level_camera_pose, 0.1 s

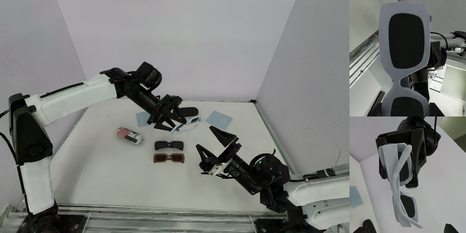R 104 399 350, -69 -25 68, 44 -89 13, 76. L 17 372 386, 80 43 -42, 43 -90 -11, 46. Camera 679, 1 66 76, 100 -1 0
R526600338431475568544411513076 L504593347580543458543410489046

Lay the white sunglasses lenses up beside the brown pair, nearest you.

R528600338433475570544411510077 L501605347570558459547419465035
